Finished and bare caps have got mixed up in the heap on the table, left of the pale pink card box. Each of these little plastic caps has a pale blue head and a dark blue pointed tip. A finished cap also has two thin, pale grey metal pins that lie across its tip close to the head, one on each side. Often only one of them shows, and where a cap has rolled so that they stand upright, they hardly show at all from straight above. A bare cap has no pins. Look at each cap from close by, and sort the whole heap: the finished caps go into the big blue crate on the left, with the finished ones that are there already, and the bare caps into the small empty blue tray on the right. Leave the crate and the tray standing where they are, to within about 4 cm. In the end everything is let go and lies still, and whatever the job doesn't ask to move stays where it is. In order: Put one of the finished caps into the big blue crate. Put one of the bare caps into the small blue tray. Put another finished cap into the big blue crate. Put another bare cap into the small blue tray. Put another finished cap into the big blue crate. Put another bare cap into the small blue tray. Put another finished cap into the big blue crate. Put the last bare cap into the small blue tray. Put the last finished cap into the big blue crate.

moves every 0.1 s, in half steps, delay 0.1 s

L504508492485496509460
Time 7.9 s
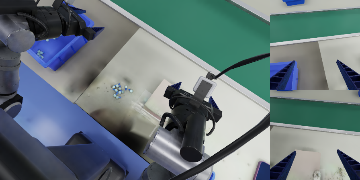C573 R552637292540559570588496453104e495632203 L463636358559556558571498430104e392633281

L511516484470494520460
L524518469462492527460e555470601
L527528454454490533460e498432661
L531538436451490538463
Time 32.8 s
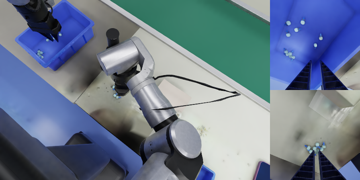C573 R488679304500600500497500400011e521601247 L412670356501600500599499486022e360581327

R543468454502490499490 L539468472500532500500
R557462433500488500490 L558464458500538500500
R572468414500484500490 L582474439500542500500
R578474405502484499490 L595484429500546500500
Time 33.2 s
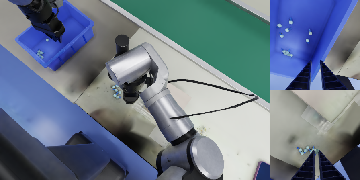C573 R497672294500600500505500400011e531599237 L421663350500600500593500464022e364581329

R583484395500484500490 L601498425499550498500
R580490398500482500490 L601508427500552500500
R581498399500482500490 L598520427500554500500
R581500399501482502490 L598524427500554500500
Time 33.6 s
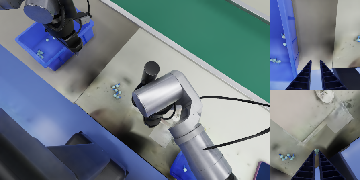C573 R514669273500600500518500402011e544593215 L441663335500600500575500434022e380588332

R583504398500482500490 L595532429500554500500
R583508398500484500490 L593536431500552500500
R580510398500484500490 L590542433501550502500
R586512396499484498490 L590546433501550502500e604516478
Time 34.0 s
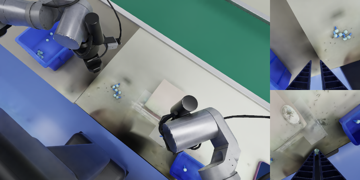C573 R531670252500600500531500405011e548583193 L461669321501600500544500410022e400596330

R583516395500484500490 L584548438500546500500e596512471
R586518396500488500490e483448425 L577550446501542502500
R579518403499490498490e483460442 L560548456501536502500
R574516413499490498490 L547544466501532502500
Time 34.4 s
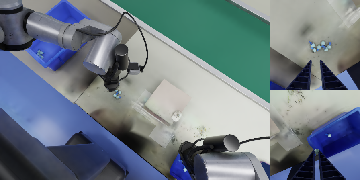C573 R548673231499600500543501410011e547571177 L478679308501600500512500401022e418599324

R555512437499490498490 L527536482501522502500
R540510457499494498490 L516528488501516502500
R518506481 L506516498501508502500
R510500490 L503506498
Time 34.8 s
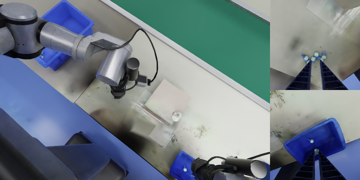C573 R557676220499600500549500413011e545566172 L484685304500600500497500400022e425601320

hold
hold
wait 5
R500516500 L498512501
R502532499 L497522500
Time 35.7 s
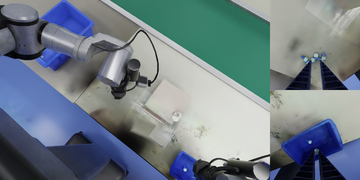C573 R558676219500600500549500413011e545567172 L484685304500600500496500400022e426601319

R502550499 L493528498
R502556499 L495528496
R499550498 L496522498
R502540499 L497516500
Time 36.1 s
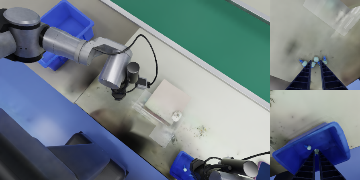C573 R558685219500600500549500413011e545574173 L484690304500600500496500400022e426603318

R502526499 L498510501
R500516500 L499508498
R501506502502500499514 L499504498500500500484
R500502500500500500513 L499502498500500500484
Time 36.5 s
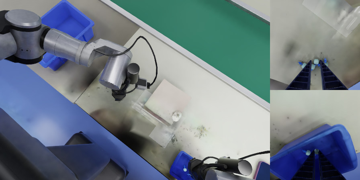C573 R558690219500600500549500413012e544577174 L484692304500600500496500400018e426604317

R502486499500500500509 L497494500500500500493
R502472499 L497488500
R503450500 L498464501
R498436501 L501444502
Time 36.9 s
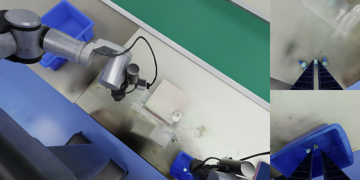C573 R558686219500600500549501413023e545574173 L483691304500600501496501400011e426603318

R501444502 L506436501
R501458502 L502440499
R500478500 L502464499
R501492502 L501488502
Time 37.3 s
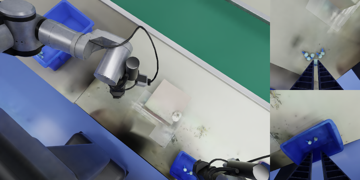C573 R558676219500600500549501413023e545566172 L483680304500600501496501400011e425599321

hold
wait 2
R488496514500488500500 L493494508
R478494527500476500500 L487488515
R453492554503468500500 L473482531
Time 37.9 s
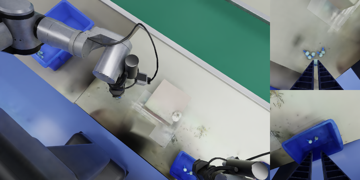C573 R557675221500600500554500416023e545567173 L483678305500600501496501400011e424598322

R435490570503464500500 L462476539
R417488589504460502500 L448472558
R411488597504456502500 L442470565
R407492602504452502500 L435472573
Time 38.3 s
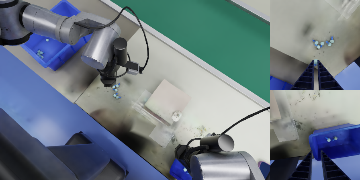C573 R543673235500600501574501433023e547575180 L474673315500600500496500400011e415595328

R409494601504450502500 L434474571
R410496600504448502500e492576595 L433476574
R412496598504448499500e483570602 L435478573
R411500601506448501500 L433480574
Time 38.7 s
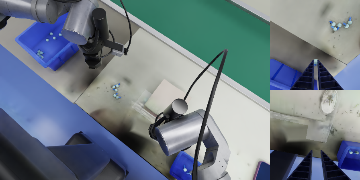C573 R524672256498600503593503464023e547589198 L460668330500600500496500400011e400589334

R413502600504448499500 L433482574
R415506596503450498500 L433484577
R413508597503450498500 L431486578
R418512596503452498500 L430492579
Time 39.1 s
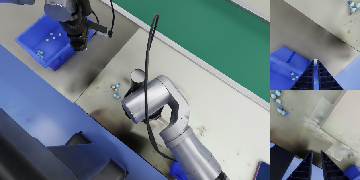C573 R506673276496600506600504502023e540598221 L446664346500600500495500400011e387582335

R418516596503454498500 L430494579
R420524592503458498500 L430502579
R423528590503460498500 L431508578
R439536572502466496500 L442518562e482512493
